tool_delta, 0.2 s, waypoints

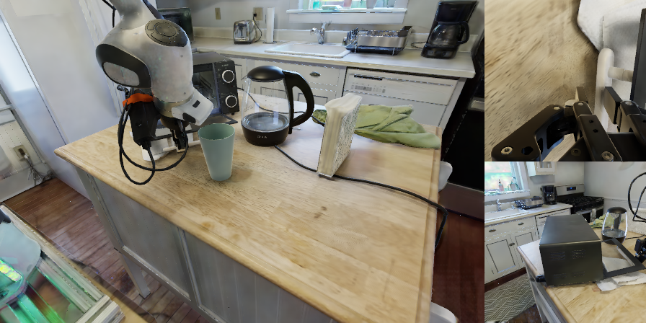R -195 351 627, -17 89 42, -33 -45 83, 25. Camera 391, -2 55 84, 100 4 0

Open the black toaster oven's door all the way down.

R497508459496502497500
